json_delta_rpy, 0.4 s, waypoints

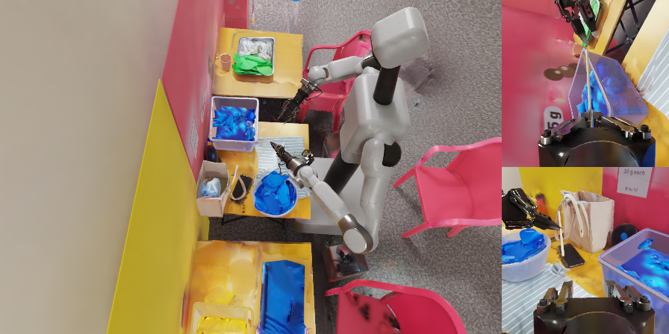R 353 -169 247, 57 67 -47, 76 -65 0, 42. L 403 -16 267, 55 -76 -34, -32 18 -93, 3. Camera 468 826 1669, 2 -45 -89, -100 -6 1

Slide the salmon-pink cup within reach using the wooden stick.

{"right": {"position": {"x": -0.3, "y": 0.0, "z": 0.1}, "rotation": {"roll": -0.1, "pitch": 0.0, "yaw": 0.0}, "grip": 0.46}, "left": {"position": {"x": 15.5, "y": -27.1, "z": -2.0}, "rotation": {"roll": 2.2, "pitch": -2.3, "yaw": -4.1}, "grip": 0.00}}
